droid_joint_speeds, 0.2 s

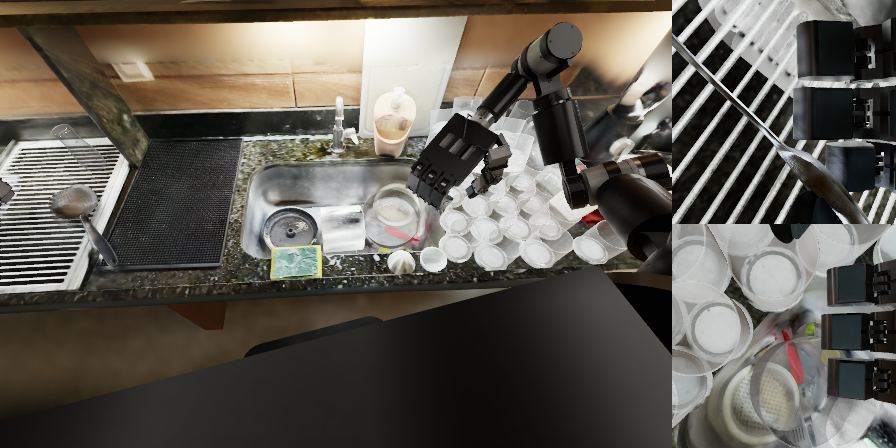R joints 147 -35 -106 -71 -59 -124 115, 392 -406 123, 10 -41 -91, -20 -90 38, 34, tips -111 -65 131, -103 -105 130, -78 -123 131, -57 -142 123. L joints -131 -13 -29 65 30 -34 65, 720 729 56, -5 -9 -100, 45 89 -10, 0, tips -110 78 120, -92 89 109, -55 89 103, -33 107 97. Torso joints 27. Base. Head -14 57. Camera 40 -17 675, 53 -13 -84, -24 -97 0

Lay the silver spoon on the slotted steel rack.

[0.00, 0.00, 0.00, 0.00, 0.00, 0.00, 0.00, 0.71, 0.000, 0.000, 0.000, 0.000, 0.000, 0.000, 0.000, 0.000, 0.000, 0.000, 0.000, 0.000, 0.56, -0.03, -0.63, -0.03, 0.18, 0.06, -0.04, 1.00, 0.000, 0.000, 0.000, 0.000, 0.000, 0.000, 0.000, 0.000, 0.000, 0.000, 0.000, 0.000, 0.000, 0.000, 0.000, 0.00, 0.00, 0.00]
